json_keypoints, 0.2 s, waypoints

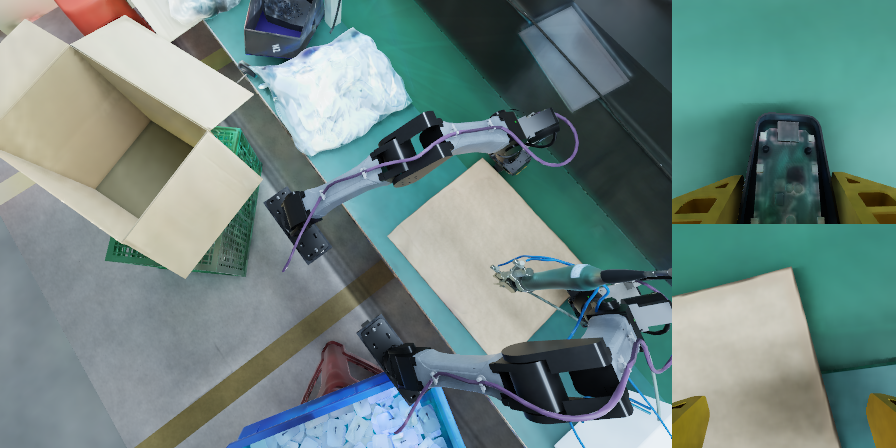R 465 -344 44, 50 6 -87, -15 -98 -16, 75. L 578 9 21, 45 -23 -86, -3 -97 24, 38. Camera -19 10 857, 12 16 -98, 80 -59 0
{"right": {"points": [405.1, -351.5, 147.4, 472.2, -298.1, 51.0, 457.6, -390.6, 36.2]}, "left": {"points": [523.8, 36.2, 124.2, 577.2, -19.6, 27.8, 579.2, 37.1, 13.8]}}

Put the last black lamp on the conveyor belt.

{"right": {"points": [407.5, -350.5, 140.3, 475.0, -299.1, 43.3, 459.1, -391.0, 29.3]}, "left": {"points": [528.3, 42.2, 123.4, 584.4, -8.8, 26.7, 585.5, 42.6, 14.6]}}
